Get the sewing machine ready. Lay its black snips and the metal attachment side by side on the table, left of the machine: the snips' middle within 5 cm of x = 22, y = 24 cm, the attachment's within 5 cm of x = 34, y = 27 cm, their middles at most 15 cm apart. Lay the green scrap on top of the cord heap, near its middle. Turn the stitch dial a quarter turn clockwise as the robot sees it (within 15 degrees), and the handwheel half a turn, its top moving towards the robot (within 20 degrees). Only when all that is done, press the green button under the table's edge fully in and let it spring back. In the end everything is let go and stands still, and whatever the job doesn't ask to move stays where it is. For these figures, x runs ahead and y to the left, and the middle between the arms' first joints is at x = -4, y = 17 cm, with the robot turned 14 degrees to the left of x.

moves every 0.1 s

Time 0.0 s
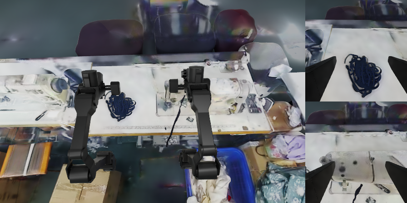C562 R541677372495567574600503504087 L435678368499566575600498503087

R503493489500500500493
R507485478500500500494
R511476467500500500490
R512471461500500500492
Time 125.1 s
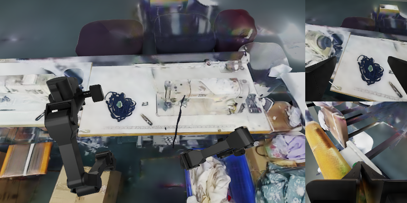C562 R631763326565548558440580500000 L424647342484558580598498520086

hold
R500499496500502500500
R500498491500505500500
R500497488500507500500
R500496487501507500500
R501486486501509500500
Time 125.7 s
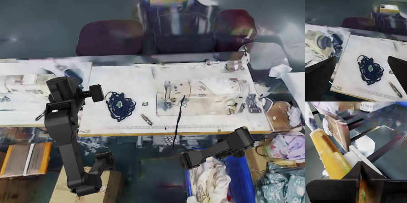C562 R631762323569548554441580504000 L424647342484558580598498520086

R502477484500510500500
R503463487500511500523
R502453489500510501523
R500450496501507501540
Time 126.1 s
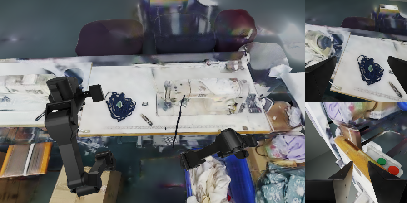C562 R633746317577548543442580514030 L424647342484558580598498520086

R499453500500505501531
R500464502500503500535
R500475501500502500515
R500489499500501500506
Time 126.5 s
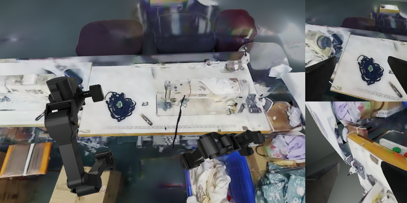C562 R633733318578548540442580516070 L424647342484558580598498520086

R500497500
hold
hold
hold
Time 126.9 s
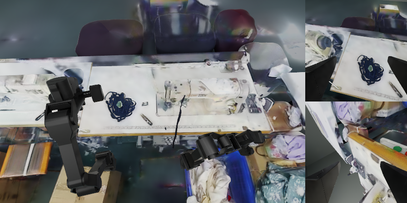C562 R633733318578548540442580516069 L424647342484558580598498520086

hold
hold
hold
hold
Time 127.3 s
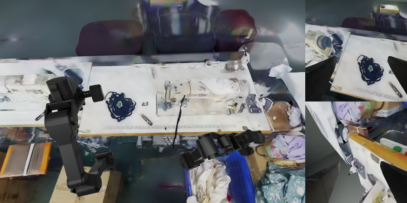C562 R633733318578548540442580516069 L424647342484558580598498520086

hold
hold
hold
hold
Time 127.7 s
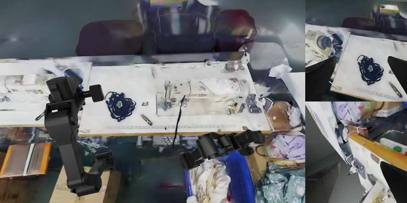C562 R633733318578548540442580516069 L424647342484558580598498520086

hold
hold
hold
hold
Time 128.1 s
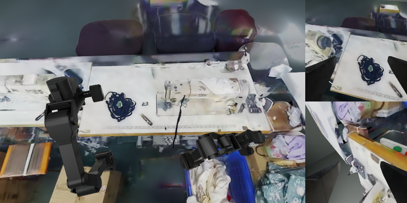C562 R633733318578548540442580516069 L424647342484558580598498520086

done
